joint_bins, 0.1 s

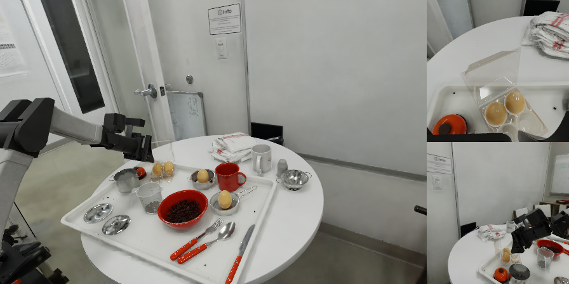R joints 21 138 98 3 12 9, 579 193 118, 81 8 -59, 10 -100 0, 58. Camera 46 -511 560, 74 51 -43, 52 -85 -12

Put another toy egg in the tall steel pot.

128 130 131 127 128 128 199
